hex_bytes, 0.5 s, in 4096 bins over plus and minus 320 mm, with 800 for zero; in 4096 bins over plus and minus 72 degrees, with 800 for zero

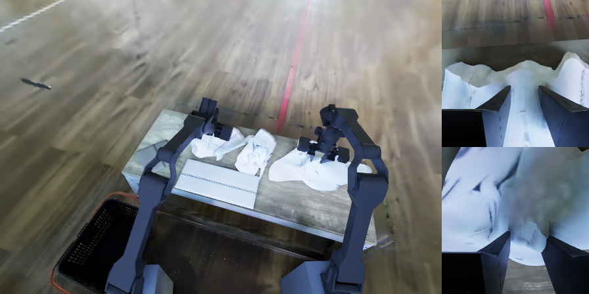R 407 755 538, -1 100 -2, 94 0 -33, 30. L -8 748 694, 25 74 62, 93 -1 -37, 30. Camera 822, 2 78 62, 100 -3 0

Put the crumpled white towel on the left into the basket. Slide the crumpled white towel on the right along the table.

80580080F7F97FF7FDA66801800802800800800A76
